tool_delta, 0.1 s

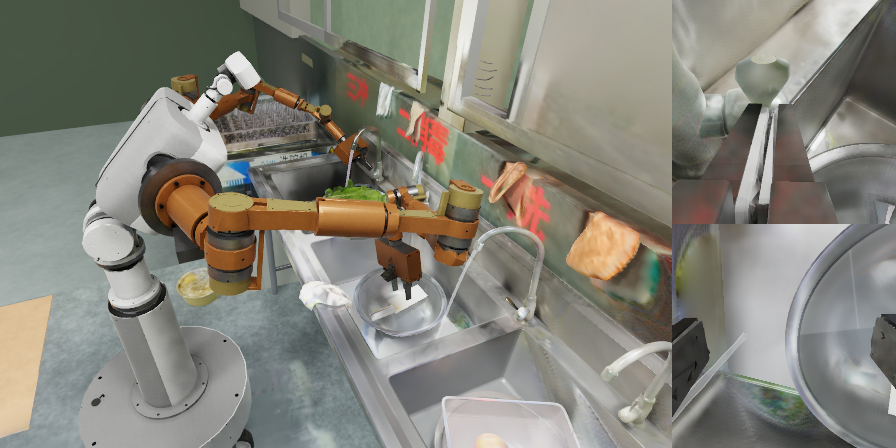R 189 819 855, 16 96 -23, -45 28 85, 56. L 140 765 1541, 68 59 -43, -53 0 -85, 0. Camera 836, 0 56 83, 100 0 0

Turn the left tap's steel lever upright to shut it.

R502503502500500500499 L501500502500500500500
